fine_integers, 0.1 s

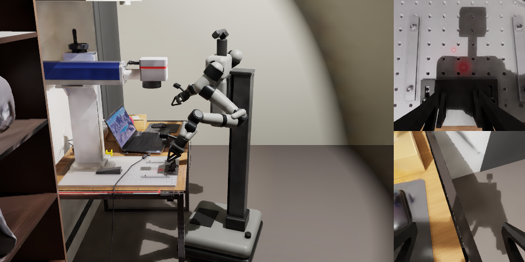R 438 -271 142, 78 0 -63, 0 -100 0, 89. L 151 509 85, 52 21 -83, 33 -94 -3, 44. Base. Camera -525 2032 838, 31 -89 -34, -94 -33 0
43841,-27104,14194,-28333,6,-13553,8911,15095,50899,8476,-28537,-4740,-8591,4378,0,0,0

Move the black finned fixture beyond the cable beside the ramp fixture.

43838,-27101,14172,-28330,0,-13536,8910,15212,50855,8491,-28482,-4630,-8757,6630,-2,-1,0
